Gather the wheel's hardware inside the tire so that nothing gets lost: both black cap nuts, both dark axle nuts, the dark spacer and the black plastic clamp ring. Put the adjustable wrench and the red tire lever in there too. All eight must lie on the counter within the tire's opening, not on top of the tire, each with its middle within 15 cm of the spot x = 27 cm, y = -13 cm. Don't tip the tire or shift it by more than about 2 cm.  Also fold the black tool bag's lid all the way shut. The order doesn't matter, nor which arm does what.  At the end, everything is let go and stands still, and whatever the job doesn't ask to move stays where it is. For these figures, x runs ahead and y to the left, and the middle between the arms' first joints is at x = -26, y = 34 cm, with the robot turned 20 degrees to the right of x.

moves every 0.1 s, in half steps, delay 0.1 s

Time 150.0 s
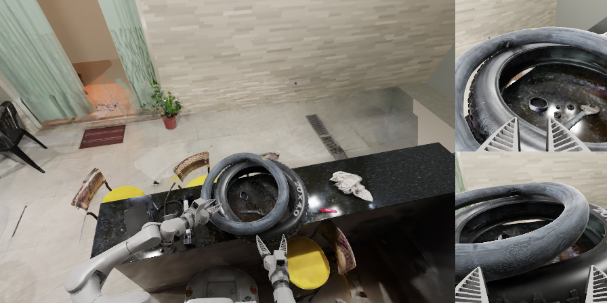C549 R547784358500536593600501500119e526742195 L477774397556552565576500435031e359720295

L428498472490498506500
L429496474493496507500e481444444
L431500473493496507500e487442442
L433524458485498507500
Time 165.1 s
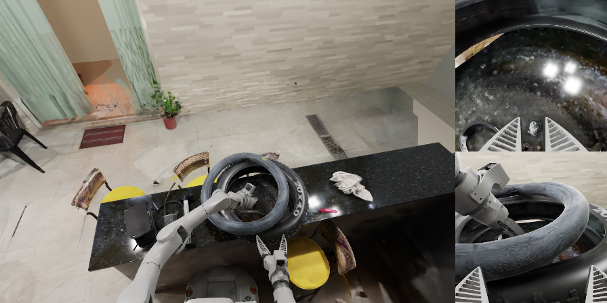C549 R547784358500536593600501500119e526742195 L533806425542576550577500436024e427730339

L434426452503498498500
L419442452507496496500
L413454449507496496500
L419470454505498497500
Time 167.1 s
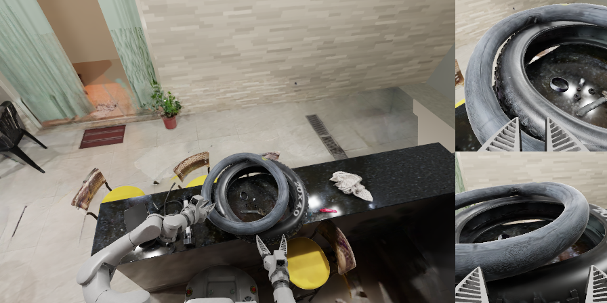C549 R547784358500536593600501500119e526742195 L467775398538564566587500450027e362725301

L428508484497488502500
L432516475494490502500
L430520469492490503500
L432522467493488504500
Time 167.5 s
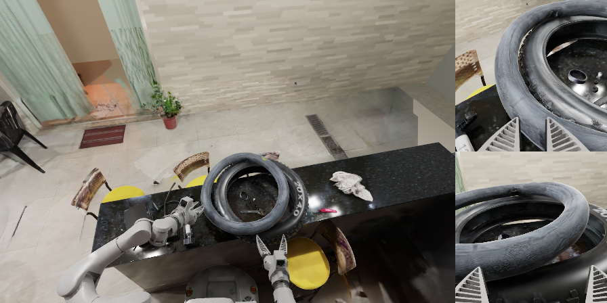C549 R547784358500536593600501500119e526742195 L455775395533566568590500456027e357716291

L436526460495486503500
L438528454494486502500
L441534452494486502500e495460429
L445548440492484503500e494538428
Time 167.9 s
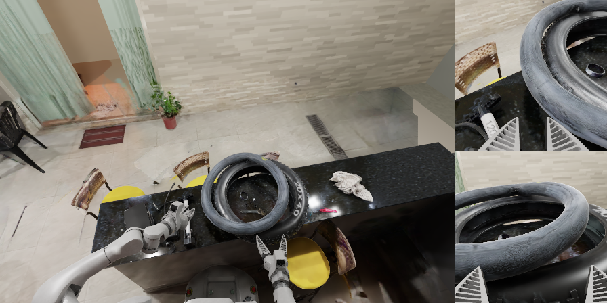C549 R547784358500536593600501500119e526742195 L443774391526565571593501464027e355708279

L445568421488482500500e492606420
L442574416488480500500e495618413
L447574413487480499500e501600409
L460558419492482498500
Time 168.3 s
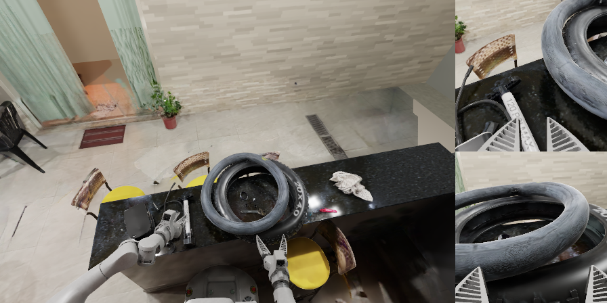C549 R547784358500536593600501500119e526742195 L433782379517567572597501476027e354720265

L466544432494484499500
L468540431496486498500e510526418
L466536432497484499500e512510414
L476546425494486499500
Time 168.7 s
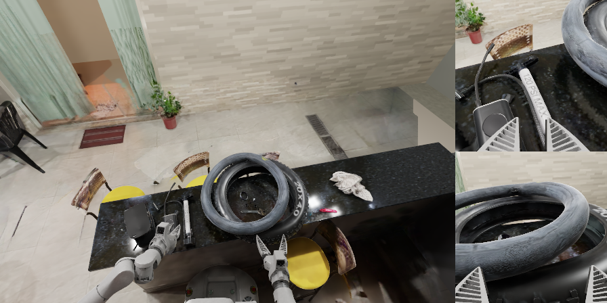C549 R547784358500536593600501500119e526742195 L425788366509567574599500488027e357729247

L473538432496484500500
L468536431497482499500e525508413
L470534434497484499500e527496412
L474546436496482498500
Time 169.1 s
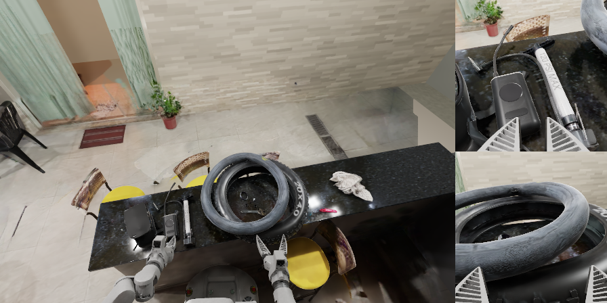C549 R547784358500536593600501500119e526742195 L418794355500567574600501500027e361732232

L473550446496480498500
L474546452496482498500
L483528470499488498500
L492528488499494498500
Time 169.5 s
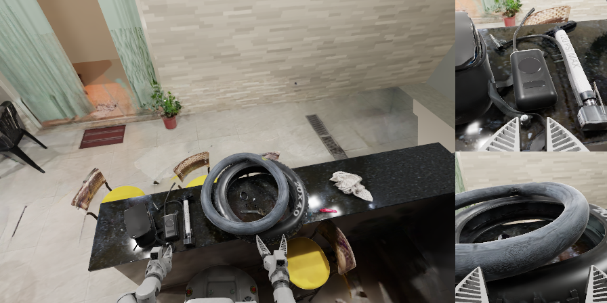C549 R547784358500536593600501500119e526742195 L414802348493568573600500510027e366733223

L494530502
L492530505e513520494
L494524506e515522490
L493522504
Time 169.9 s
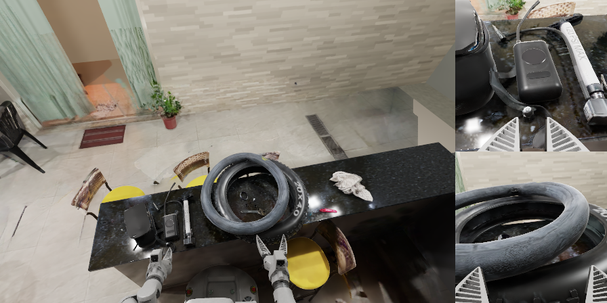C549 R547784358500536593600501500119e526742195 L413807349493568573599500510027e368735221

L495518503
L497514502
L497512502
L497512502e513518491
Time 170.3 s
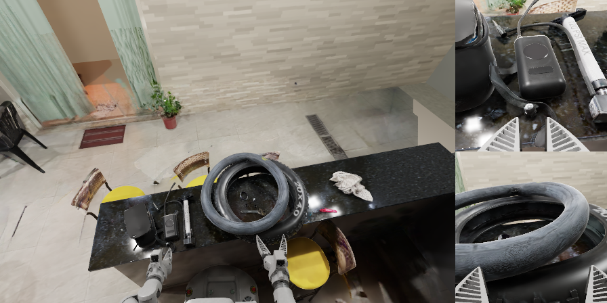C549 R547784358500536593600501500119e526742195 L413810350492568573599500510027e369737220

L497512502e517520489
L496510500
L497506499
L501504497
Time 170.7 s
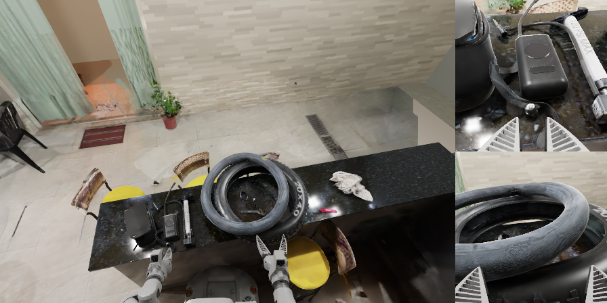C549 R547784358500536593600501500119e526742195 L412811350492568573599500511027e370739220

L501504497
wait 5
L496504517
L494508532
L495512534
L496512527e511534517
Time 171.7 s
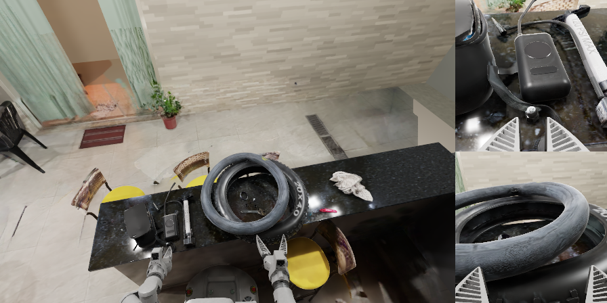C549 R547784358500536593600501500119e526742195 L412813354493568573599500510027e371743223

L495516522e515534512
L496516524
L497514521
L497510518
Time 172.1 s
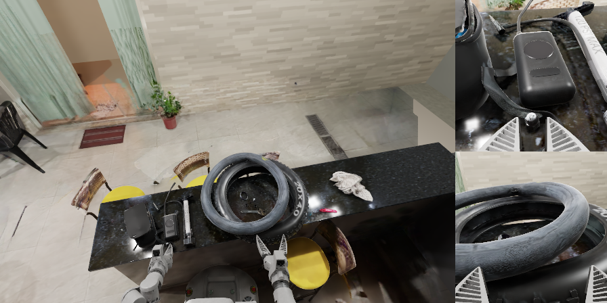C549 R547784358500536593600501500119e526742195 L411817358492569572599500510027e372747225

L498508515e513524506
L498506515e517524504
L499506510
L498502508
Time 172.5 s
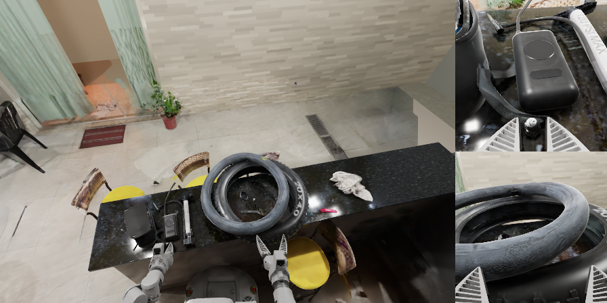C549 R547784358500536593600501500119e526742195 L411818360492568573599500510027e374751226

L499502506
L500502504e513514499
L499500503500500500472e514514496
L501498502499498498472
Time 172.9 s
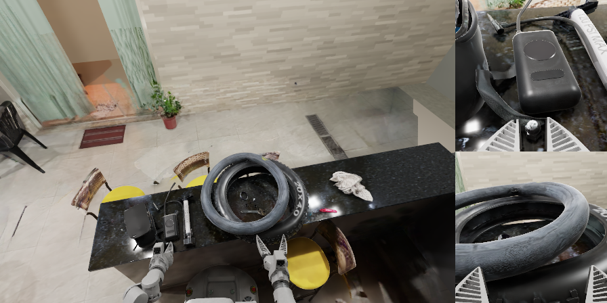C549 R547784358500536593600501500119e526742195 L411819360492568572599500510018e375752227

L501496502500500500483
L501496502500500500483
L501498502500500500483
L500496493
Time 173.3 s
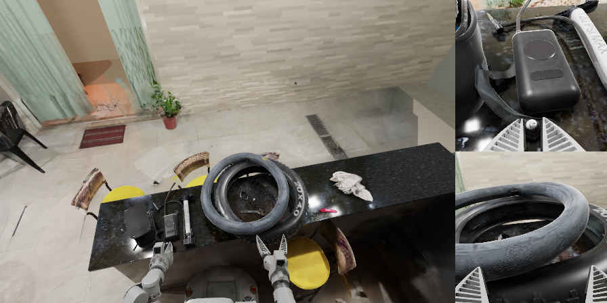C549 R547784358500536593600501500119e526742195 L411819361492568572599500510017e376752226

L500494486
L503492472
L505488466
L506474461
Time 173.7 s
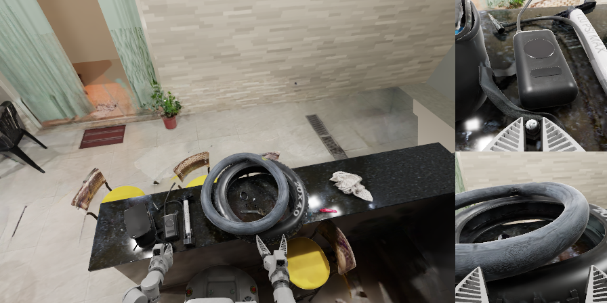C549 R547784358500536593600501500119e526742195 L411816356492568573599500510017e377749221

L505460459e520476449
L505440459e525484451
L508428460
L505454478
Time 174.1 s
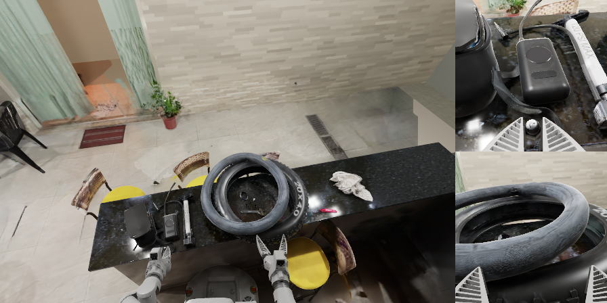C549 R547784358500536593600501500119e526742195 L412804349492568573599500511017e379746215

L504488491
hold
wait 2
L512492511500506500490
L525484524500512500490
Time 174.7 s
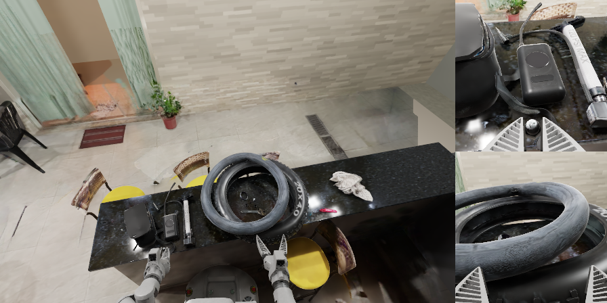C549 R547784358500536593600501500119e526742195 L414802349495569572600499508017e378748218

L535474544501518502490
L539468554501522502490
L529468550504520502490
L529466550504518502490e440474581
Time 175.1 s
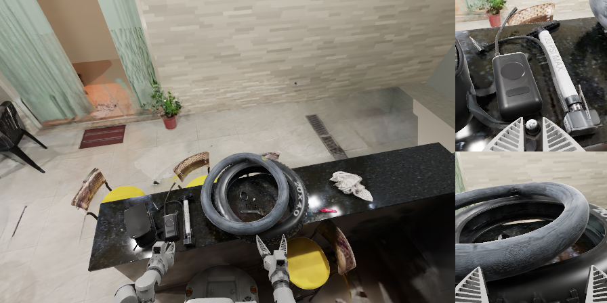C549 R547784358500536593600501500119e526742195 L421798357503569573600500496017e372750229

L543468549501520502490e428452596
L538466556502522503490
L538464556503522501490
L544462555503522501490e454434596
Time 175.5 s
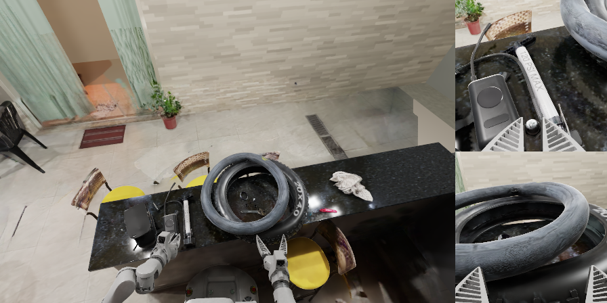C549 R547784358500536593600501500119e526742195 L429793365514569571598499481017e362742247

L546464554501520502490e454416596
L545466552501522502490
L544462558504522502490
L544462555503522501490e485426581
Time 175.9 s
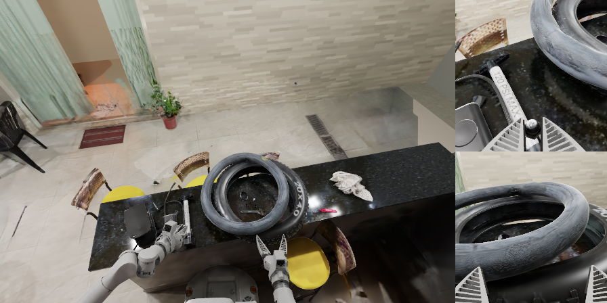C549 R547784358500536593600501500119e526742195 L440788374525569567594499466017e356730264

L545456556504522500490e492434574
L544458558507520500490
L544454558507520500490
L544450562511520498490e511518562
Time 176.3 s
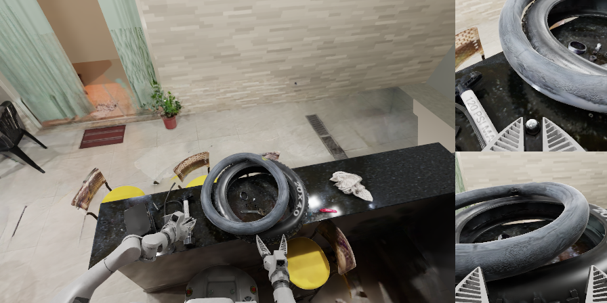C549 R547784358500536593600501500119e526742195 L452782383537568563587498450017e356724279

L545448564512522497490e517540556
L557460549508524495490
L557462549510524494490
L559464548510524494490
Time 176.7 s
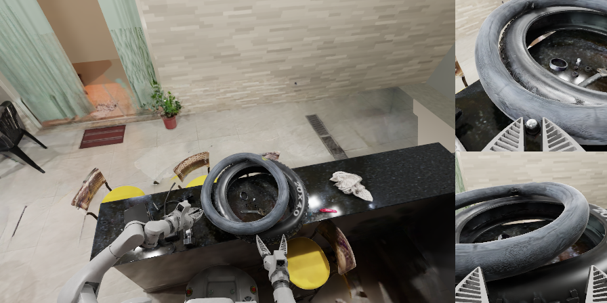C549 R547784358500536593600501500119e526742195 L463776393550563559577499436017e359727289

L559470541507522493490
L561472540507522493490e516496551
L565480539508524495490e519492552
L563476543510524494490
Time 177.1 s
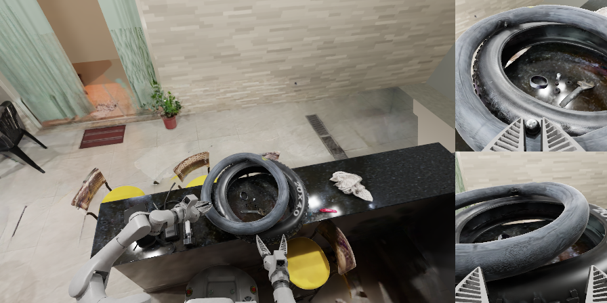C549 R547784358500536593600501500119e526742195 L475774399562559552565499424017e363730299

L567480538507516496490
L569490534503508498490
L570496529502508499490
L568504528501500502490
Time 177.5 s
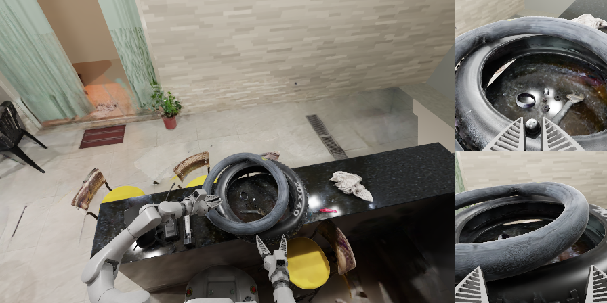C549 R547784358500536593600501500119e526742195 L488774405566558549560500420017e371733311

L569510523498494504490
L573516515495492503490
L573520510495492503490
L574526508495494503490e561506551
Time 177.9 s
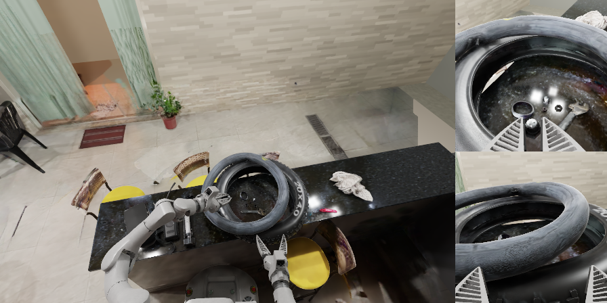C549 R547784358500536593600501500119e526742195 L501779408561561551565499424017e383737321

L573530506495494503490e559496548
L566520517498490504490
L569524511497492502490
L570530503495494503490
